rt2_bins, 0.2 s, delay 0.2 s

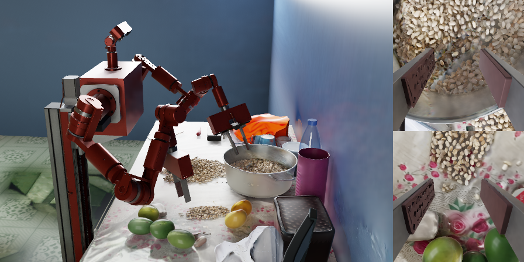R 331 -383 80, 22 1 -98, 55 -82 11, 48. L 521 -55 123, 42 -35 -84, -86 -46 -23, 45. Camera 521 -1775 826, -10 93 -34, 99 10 0

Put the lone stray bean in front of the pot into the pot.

0 142 167 123 134 116 92 199 106 160 139 123 143 150 92
